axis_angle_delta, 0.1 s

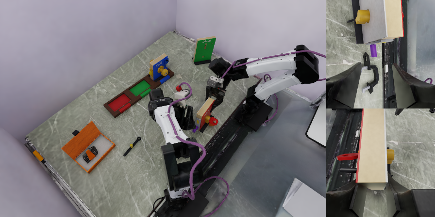R 143 -93 122, -11 94 -31, 99 9 -7, 30. L 154 46 148, -34 -74 -58, -87 1 50, 56. Camera -47 446 939, 36 -41 -84, -75 -67 0

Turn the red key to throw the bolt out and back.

right position: 0.0 0.0 0.0; gripper: 0.0
left position: 0.0 1.5 1.0; rotation: 0.25 -0.87 -0.42 13.0; gripper: 5.6
